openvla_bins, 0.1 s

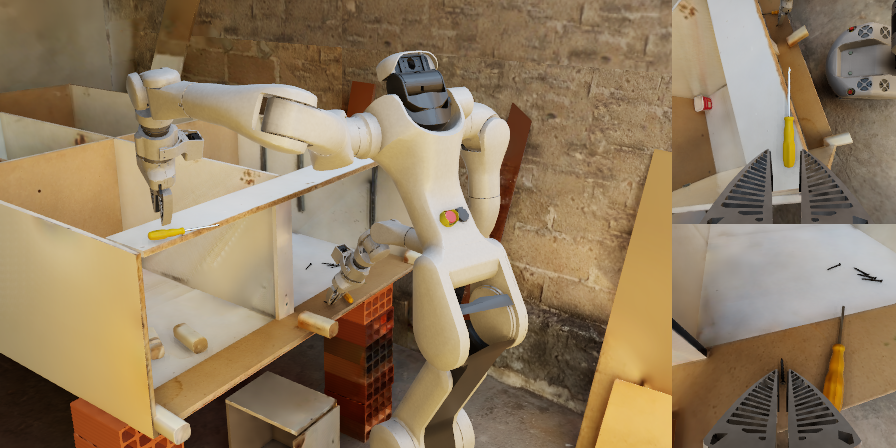R -15 250 2272, -38 57 73, 79 -22 57, 10. L -389 -24 1544, -13 70 71, 51 66 -55, 37. Base. Camera 1057, 0 -94 -34

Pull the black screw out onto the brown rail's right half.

127 122 125 129 127 130 64 124 134 130 121 129 124 82 128 128 128
